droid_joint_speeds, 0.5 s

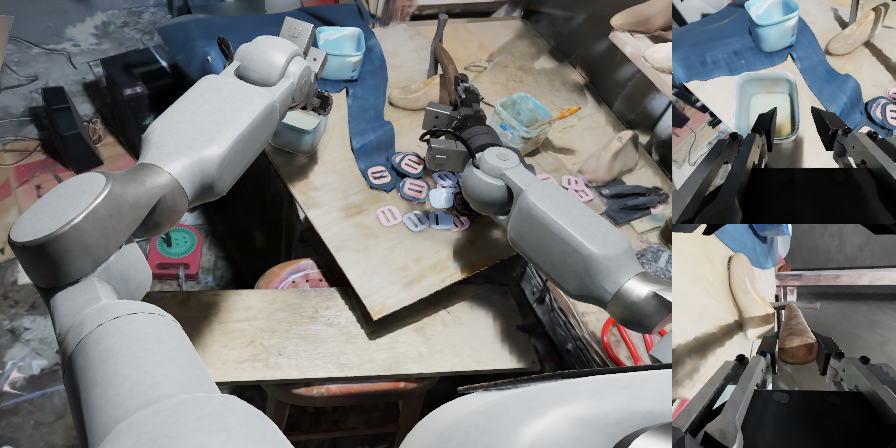R joints -26 73 -13 59 -50 -29 -2, 797 -182 125, 97 -8 -22, 22 -2 98, 36. L joints -1 -67 39 -58 -65 41 -5, 763 90 116, 59 -30 -75, -45 -90 0, 43. Camera -10 194 838, 57 -13 -81, -10 -99 9

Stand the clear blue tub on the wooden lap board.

[-0.04, -0.03, 0.00, 0.08, 0.00, -0.03, -0.02, 1.00, -0.15, -0.09, 0.25, 0.16, -0.19, -0.06, 0.02, 0.57]
